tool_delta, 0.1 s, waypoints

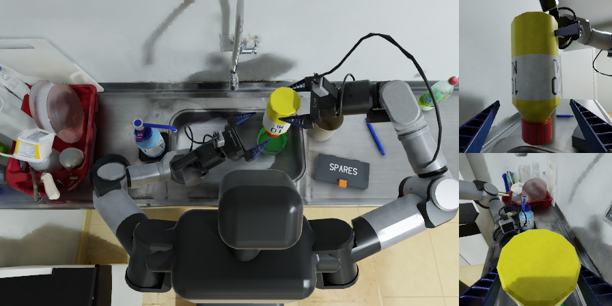R 153 771 420, -93 35 11, 12 0 99, 88. L 97 886 400, 84 -42 35, 39 2 -92, 103. Camera 1218, 0 94 33, 100 0 0

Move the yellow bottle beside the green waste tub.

R500500500500501500460 L497501570501500499501
